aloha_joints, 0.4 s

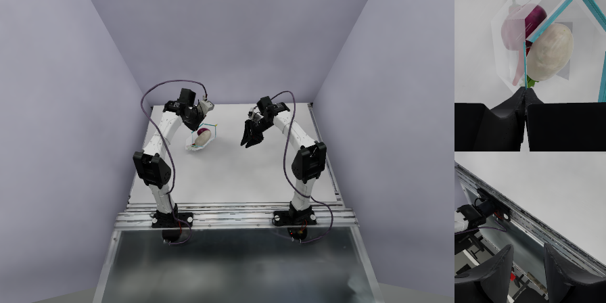R joints 20 111 107 -71 -40 22, 321 -64 206, -5 66 -75, 4 -75 -66, 33. L joints -17 108 112 -64 7 28, 420 180 215, 43 -25 -87, -69 -72 -13, 1. Camera -152 13 951, 50 1 -87, -1 -100 -2
[-0.289, 1.893, 1.951, -1.121, 0.114, 0.483, 0.02, 0.341, 1.946, 1.860, -1.236, -0.696, 0.378, 0.37]

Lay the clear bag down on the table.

[-0.369, 1.842, 1.796, -1.046, 0.146, 0.326, 0.00, 0.394, 1.819, 1.807, -1.206, -0.579, 0.066, 0.38]
